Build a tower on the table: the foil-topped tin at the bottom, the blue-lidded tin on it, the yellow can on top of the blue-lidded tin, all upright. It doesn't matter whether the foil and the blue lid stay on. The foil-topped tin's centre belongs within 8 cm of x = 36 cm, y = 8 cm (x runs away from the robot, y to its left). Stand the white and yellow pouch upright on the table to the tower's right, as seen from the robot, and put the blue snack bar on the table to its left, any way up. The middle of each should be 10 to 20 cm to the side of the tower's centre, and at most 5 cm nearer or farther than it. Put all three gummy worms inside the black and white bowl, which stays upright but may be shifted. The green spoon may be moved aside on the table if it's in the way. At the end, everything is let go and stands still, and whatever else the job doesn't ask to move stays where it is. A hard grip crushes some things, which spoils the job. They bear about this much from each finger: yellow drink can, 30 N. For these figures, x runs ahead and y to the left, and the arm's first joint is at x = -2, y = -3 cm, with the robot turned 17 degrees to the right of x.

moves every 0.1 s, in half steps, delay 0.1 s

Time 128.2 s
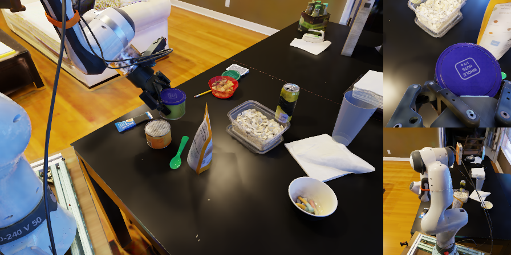C542 R480626415564574482478496403083e430482357

R438516474504508489490
R470526502505504490490
R491530523505502490490
R503520540505498490490
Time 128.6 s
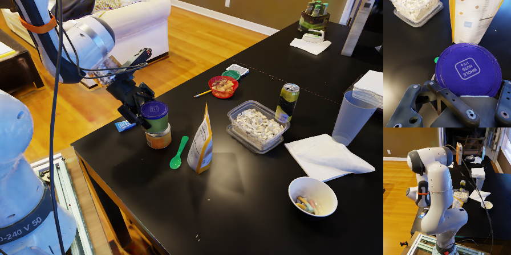C542 R469630404564574478472496404083e426480356

R508510549505496490490
R509500556505494490490
R511494559505494490490
R510492560505494490490
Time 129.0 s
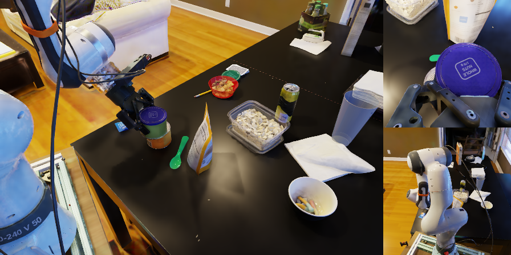C542 R468633402563574477470496405083e427482358

R510492560505494490490
R509494553506496492490
R507496542505498493490
R504498526
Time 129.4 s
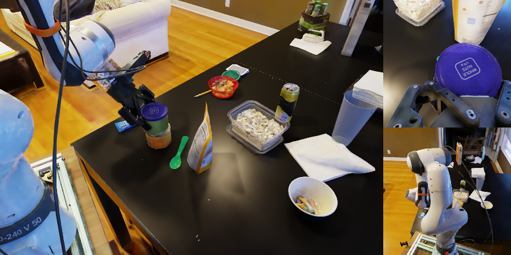C542 R469632408566572480472498404083e427483359

R502498511
hold
R502498496
R500496494
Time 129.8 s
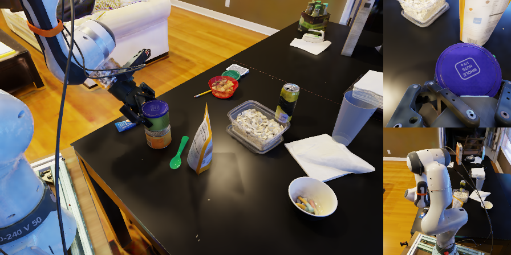C542 R469632410567571480472500404083e427484361

R500496494
R500496494
R500496494
R500496494
R500496494
R500496494
R500496494
R500496497
R502496499
R502496499
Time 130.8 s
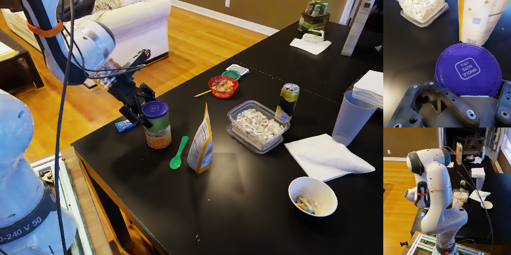C542 R469632410567571480472499404083e427484361

hold
hold
hold
hold
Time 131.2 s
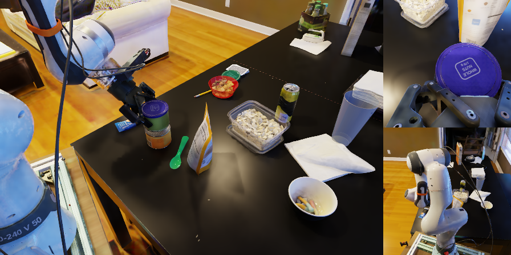C542 R469631410567571480472500404083e427483360

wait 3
R500508503
R500514503
R500522503
R500528503
R500534503
R500538503
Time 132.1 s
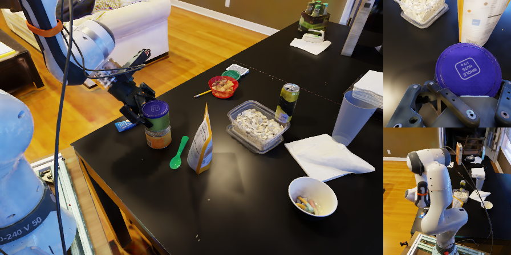C542 R470632409568571481472500404083e427484361

R500534506
R499528508
R499522511
R499520514
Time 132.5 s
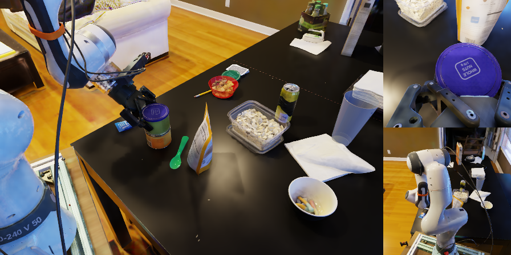C542 R470634408568571480472499404083e428485362

R499518514
R500518513
R501514510
R500508506
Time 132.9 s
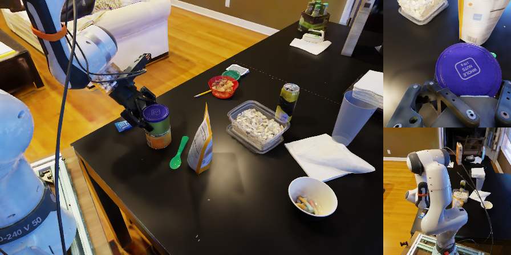C542 R470636410567572480472500404083e429486363

R500504503
hold
hold
R497498500500498500514
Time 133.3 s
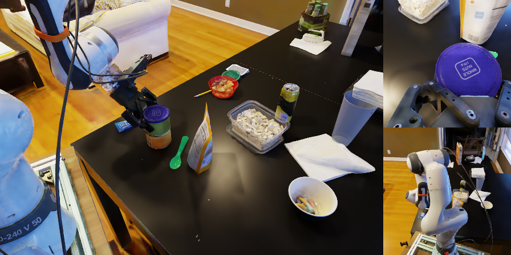C542 R470636410567572480472500404083e429486364

R497498500
hold
hold
hold
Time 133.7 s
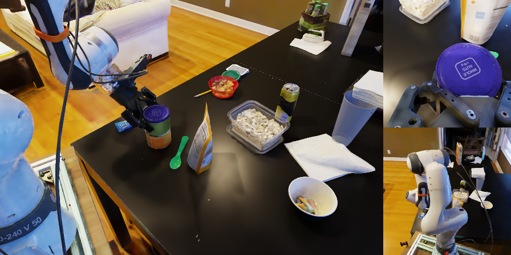C542 R470636410567572481473500404088e429486364

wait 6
R487496500
R474494504
R463490506
R454486508
R451476508
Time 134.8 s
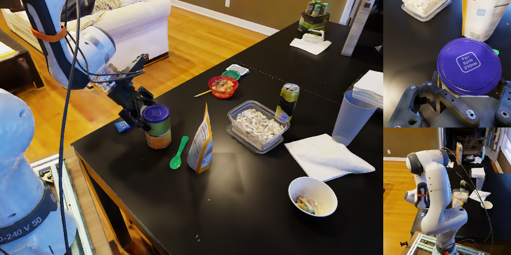C542 R467636412567572482474500403088e428486364

R451466508
R450440509
R448418510
R492406515497498503500
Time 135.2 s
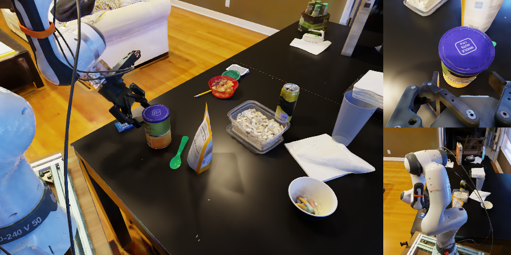C542 R459634414566573483473501404088e425485363

R537404516497490505500
R601416513496486511500
R644434508497484515500
R669448510497482518500
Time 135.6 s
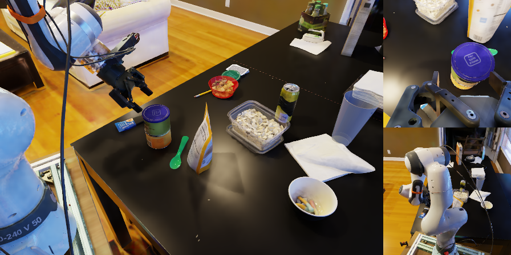C542 R464622419565574486477502403088e424480355

R678458511499478520500
R673460517499476520500
R671460527499474520500
R669460534499472520500
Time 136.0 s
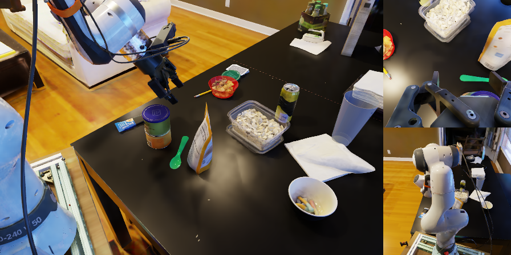C542 R491616420558581492486501401088e431478348

R672464537497470521500
R671472540497470524500
R674478543497470524500
R675484544495472522500
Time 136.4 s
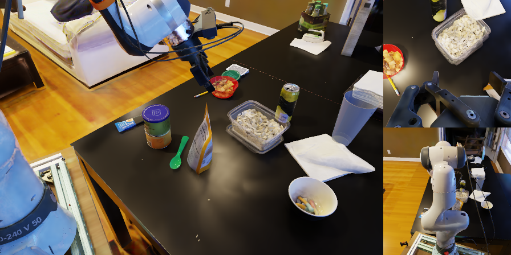C542 R516607423550586500499501400088e439479345

R677488546495472522500
R675490553495474522500
R676492554495474522500
R669496552495476522500
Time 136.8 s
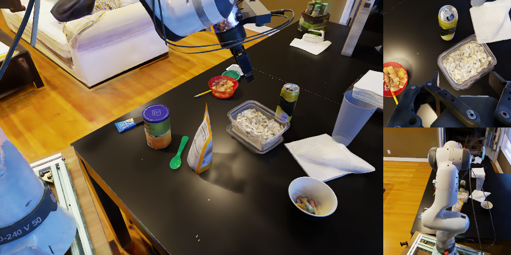C542 R543601427542590505511500401088e450484347

R662500550494478524500
R633520547495480522500
R609538544497484521500
R578562538499488517500
